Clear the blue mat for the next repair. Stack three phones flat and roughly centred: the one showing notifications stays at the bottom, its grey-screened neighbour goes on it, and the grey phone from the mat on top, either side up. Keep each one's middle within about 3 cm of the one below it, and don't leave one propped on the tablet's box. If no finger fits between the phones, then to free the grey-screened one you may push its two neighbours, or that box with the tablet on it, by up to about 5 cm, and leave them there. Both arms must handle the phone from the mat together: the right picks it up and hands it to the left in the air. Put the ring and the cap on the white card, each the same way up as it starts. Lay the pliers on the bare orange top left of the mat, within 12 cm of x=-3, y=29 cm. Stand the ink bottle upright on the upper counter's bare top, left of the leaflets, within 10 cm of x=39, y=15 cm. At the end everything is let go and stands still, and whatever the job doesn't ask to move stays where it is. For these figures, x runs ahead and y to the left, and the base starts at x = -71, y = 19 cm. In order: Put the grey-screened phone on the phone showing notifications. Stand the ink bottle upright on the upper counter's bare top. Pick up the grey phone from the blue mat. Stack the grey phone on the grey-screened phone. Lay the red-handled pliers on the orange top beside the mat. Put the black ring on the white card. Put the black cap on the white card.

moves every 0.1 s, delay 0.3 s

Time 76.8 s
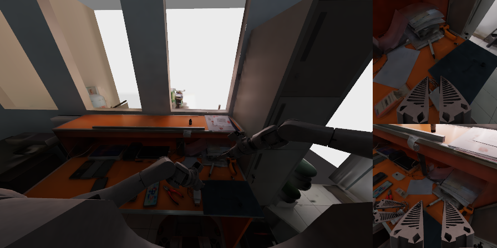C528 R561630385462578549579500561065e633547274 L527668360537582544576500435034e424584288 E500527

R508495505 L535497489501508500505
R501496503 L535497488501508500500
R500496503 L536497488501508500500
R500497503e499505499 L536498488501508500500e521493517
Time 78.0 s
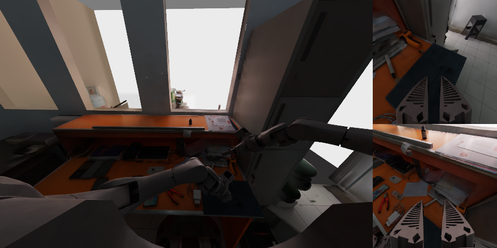C528 R569626389462576552581500558065e634546271 L568669343548582530552500415038e448581301 E500527

L518504495500502500500
L515507495e514497502
L514506496
Re498507499 L512504497
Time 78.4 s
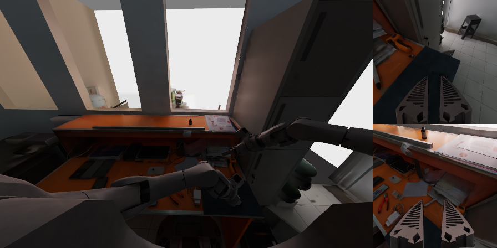C528 R569626389462576552581500558065e634547271 L577672340550582528549500413038e456580302 E500527

Re498507499 L510503498
R501512492 L508503497
R501502499 L507503497
R501495505 L507503497
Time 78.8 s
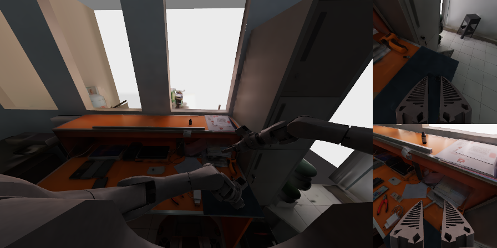C528 R568626389462576552581500559065e634547272 L582674338550582528549500413038e461580302 E500527

R501496503 L507503497
L506503496
L505502497
Re498506499 L503501498
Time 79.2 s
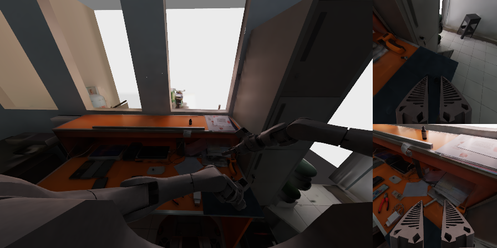C528 R569626389462576552581500559065e634548271 L584676338550582528549500413038e463580302 E500527

Re498506499 L502500499
R499509494
hold
R500495503 L502500499
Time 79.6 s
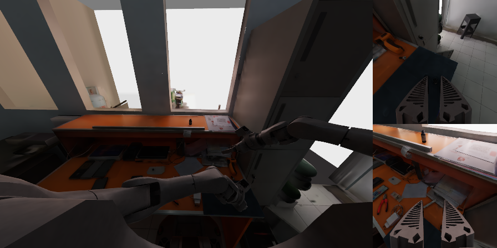C528 R569626389462576552581500559065e634549271 L584676337550582528549500413038e464580302 E500527

R500496503 L501500499
hold
hold
hold
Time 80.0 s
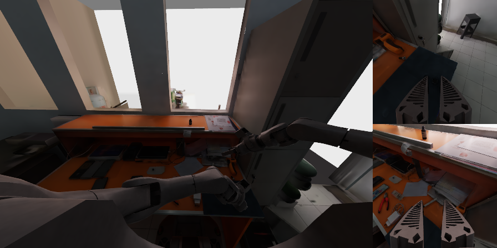C528 R569626389462576552581500559065e634549271 L585676337550582528549500413038e464580302 E500527

hold
L500502499
L500504499501501500500
L500506499
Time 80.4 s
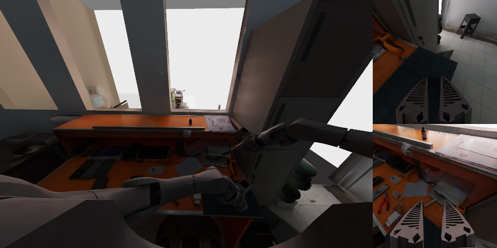C528 R569626389462576552581500559065e633550271 L585677337550582528548500413038e464580301 E500527

L499505501
L499505501
L500506500
L500506500
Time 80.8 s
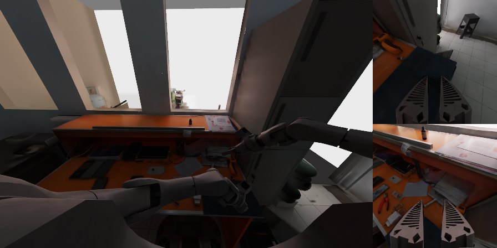C528 R569626389462576552581500559065e633550271 L585678337550582528548501412038e464580301 E500527

L500505500
L500504500
L500504499
L500504500
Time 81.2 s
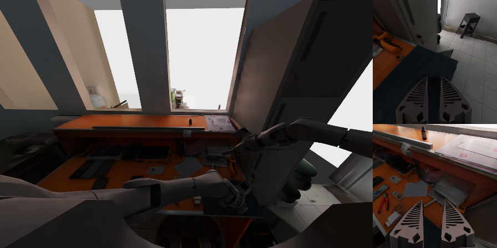C528 R569626389462576552581500559065e633550271 L585680337550582528548501412038e465580301 E500527

L500505500
L500504500
L500504500
L500504500
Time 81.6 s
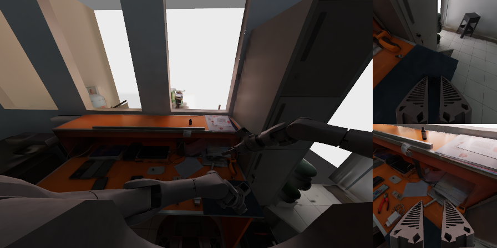C528 R569626389462576552581500559065e633550271 L585682337550582528548501412038e465580301 E500527

L500500500
L500500500
hold
hold
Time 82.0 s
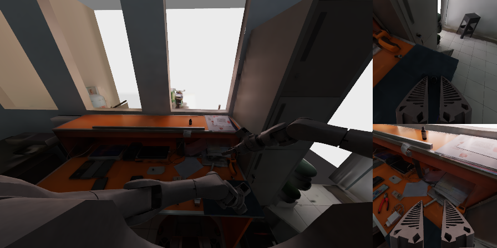C528 R569626389462576552581500559065e633550271 L586682337551581528548501412038e466580301 E500527

hold
L498499501
L499499501500500500495
L499500501500500500495
L499500501500500500492
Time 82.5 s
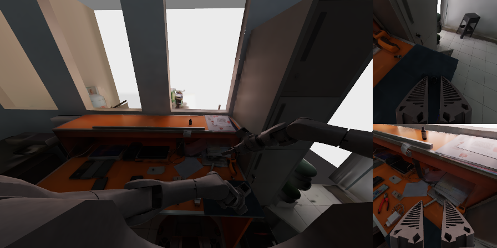C528 R569626389462576552581500559065e633550271 L586682337550582528547501412038e466580301 E500527

L500500500500500499492
L500500500500500499492
L500500499500500500492
L501500499500500500492
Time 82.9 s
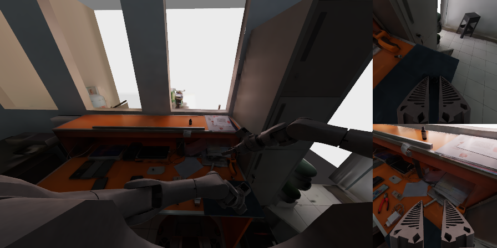C528 R569626389462576552581500559065e633550271 L586682337551581528547501412027e466580301 E500527

L501500499500500500492
L500500500500500500492
L500500500500500500495
L500500500500500500495
